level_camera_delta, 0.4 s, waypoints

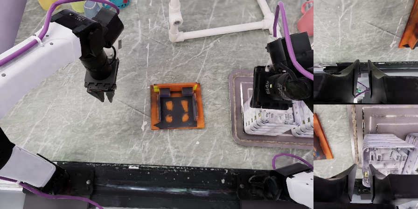R 262 576 210, 3 93 36, 100 -1 -8, 30. L -156 593 238, 0 100 0, 100 0 -8, 21. Camera 706, -2 94 34, 100 2 0

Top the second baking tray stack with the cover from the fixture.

R510440493500500500500 L500500500499500500499
